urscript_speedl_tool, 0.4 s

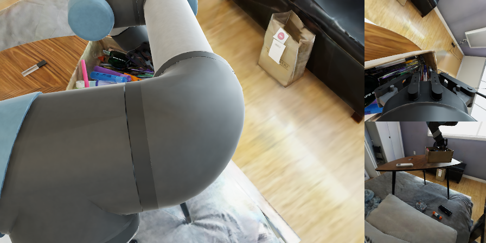R -43 699 528, 54 81 -21, 73 -58 -37, 20. Camera 788, 0 87 49, 100 0 0

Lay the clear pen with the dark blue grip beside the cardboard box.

speedl(in_tool([0.000, 0.000, 0.000, 0.01, 0.00, 0.00]), a=5)
rq_move(254)
